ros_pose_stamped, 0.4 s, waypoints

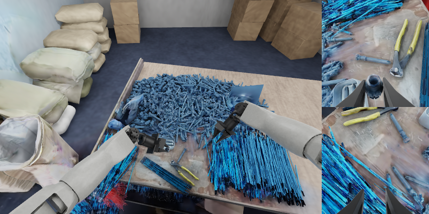R 592 -232 116, -34 52 -78, 85 53 -2, 27. L 541 34 108, -6 -80 -59, -91 29 -30, 22. Base. Camera 156 63 873, 66 0 -75, 0 -100 0
right_pose: {position: {x: 0.5922, y: -0.2320, z: 0.1157}, orientation: {x: -0.460, y: -0.825, z: -0.152, w: 0.292}}
right_gripper: {position: 0.0267}
left_pose: {position: {x: 0.5408, y: 0.0339, z: 0.1082}, orientation: {x: 0.472, y: -0.757, z: 0.363, w: 0.268}}
left_gripper: {position: 0.0221}
base: {forward: 0.0000, left: 0.0000, turn_left: 0.000}

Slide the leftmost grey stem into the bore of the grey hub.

right_pose: {position: {x: 0.6085, y: -0.0996, z: 0.0850}, orientation: {x: -0.275, y: -0.893, z: -0.111, w: 0.339}}
right_gripper: {position: 0.0278}
left_pose: {position: {x: 0.5442, y: 0.0612, z: 0.0784}, orientation: {x: 0.592, y: -0.598, z: 0.406, w: 0.356}}
left_gripper: {position: 0.0000}
base: {forward: 0.0000, left: 0.0000, turn_left: 0.001}
